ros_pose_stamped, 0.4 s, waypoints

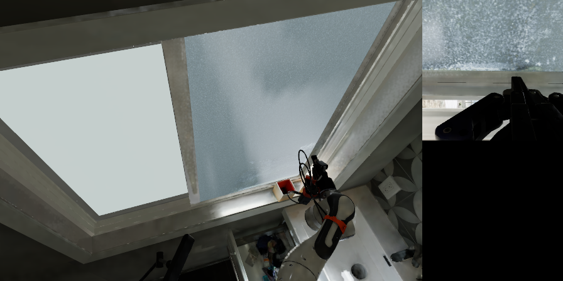R 715 -526 374, 100 0 1, -1 2 100, 0. Camera 154 -15 1387, 57 -6 -82, -11 -99 0
pose: {position: {x: 0.7151, y: -0.5263, z: 0.3739}, orientation: {x: 0.494, y: 0.504, z: 0.496, w: 0.506}}
gripper: {position: 0.0000}

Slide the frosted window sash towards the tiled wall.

pose: {position: {x: 0.6554, y: -0.5199, z: 0.3939}, orientation: {x: 0.500, y: 0.505, z: 0.492, w: 0.503}}
gripper: {position: 0.0437}
